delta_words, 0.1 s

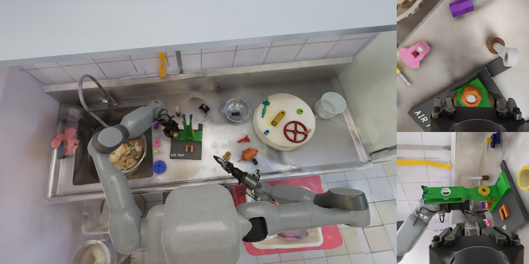R 75 1095 243, -77 17 62, 13 99 -11, 24. L -171 1243 431, 20 97 -14, 57 0 82, 59. Camera 1285, -1 94 34, 100 2 0

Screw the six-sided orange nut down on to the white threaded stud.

R right 0 close 1 L right 3 near 5 ccw 17 tipright 1 open 1
